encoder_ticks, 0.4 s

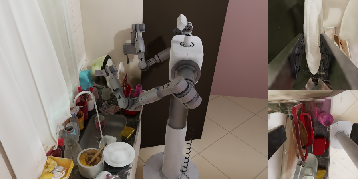R joints 151 -104 -55 -109 -70 140 19, 401 -430 342, -1 0 -100, -100 2 1, 94. L joints -137 -108 149 -62 -53 43 27, 591 -220 352, 18 -86 -48, -98 -18 -5, 20. Camera 116 1552 1426, 12 -82 -56, -99 -14 0
3765,865,1424,805,1253,3644,2270,94,489,815,3738,1343,1444,2539,2360,20

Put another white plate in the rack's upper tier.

3765,865,1424,805,1253,3644,2270,94,521,935,3751,1119,1506,2624,2179,19
